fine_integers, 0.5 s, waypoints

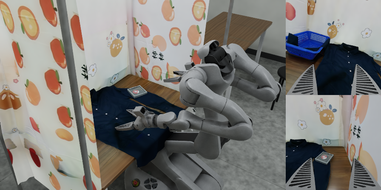R 363 -248 187, 94 2 -33, 3 -100 1, 119. L 347 275 160, 92 4 -39, 15 -95 28, 119. Camera -527 1276 1236, 49 -67 -56, -81 -59 0
36297,-24791,18713,-25518,-436,-18135,11901,34712,27529,16033,24652,4261,16482,11899

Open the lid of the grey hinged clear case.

40591,-24618,16460,-26499,-25,-16435,11901,34712,27529,16033,24652,4261,16482,11899
